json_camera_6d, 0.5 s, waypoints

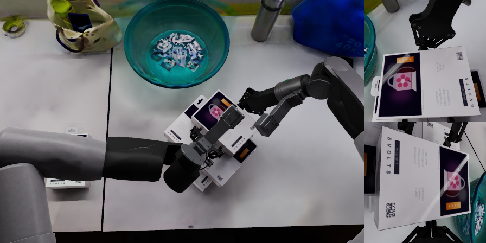R 171 -44 957, -64 20 75, -60 -73 -32, 0. L 77 53 925, 29 -16 94, 71 70 -10, 70. Camera 1021, 0 -32 -95
{"right": {"position": [0.171, -0.044, 0.957], "rotation": [-0.484, 0.652, -0.584, -0.600, -0.733, -0.320], "gripper": 0.000}, "left": {"position": [0.077, 0.053, 0.925], "rotation": [0.642, -0.699, -0.316, 0.711, 0.697, -0.096], "gripper": 0.070}}

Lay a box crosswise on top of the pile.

{"right": {"position": [0.175, -0.050, 0.955], "rotation": [-0.476, 0.657, -0.585, -0.606, -0.727, -0.323], "gripper": 0.000}, "left": {"position": [0.072, 0.053, 0.918], "rotation": [0.638, -0.700, -0.321, 0.712, 0.695, -0.101], "gripper": 0.070}}
